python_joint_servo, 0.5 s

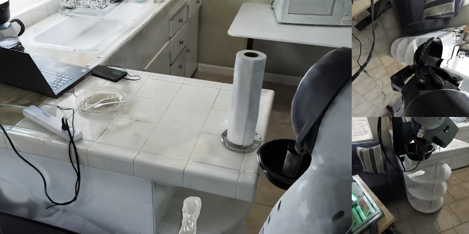R joints 2 -16 -57 -138 28 118 -30, 347 -279 412, 41 48 -78, 49 60 63, 10. Camera -293 185 1037, 83 -12 -55, -15 -99 0
arm.servo_j([0.034, -0.271, -0.994, -2.406, 0.490, 2.055, -0.527])
arm.gripper.move(0.010)

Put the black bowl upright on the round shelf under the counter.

arm.servo_j([0.032, 0.203, -1.106, -2.212, 0.812, 1.870, -0.856])
arm.gripper.move(0.000)
